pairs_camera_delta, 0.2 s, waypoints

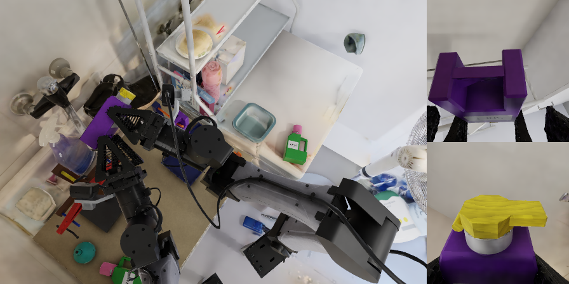R -181 -55 532, -89 -45 -8, -6 -6 100, 56. L -195 0 529, -36 -93 -5, 9 2 -100, 81. Camera 987, 0 -39 -92

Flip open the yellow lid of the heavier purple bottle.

R: position x=+34 y=-13 z=+2 rotation rx=+8.5 ry=+1.3 rz=+1.1 grip=-40 | L: position x=+13 y=+23 z=+29 rotation rx=-8.2 ry=-0.2 rz=+3.9 grip=+1
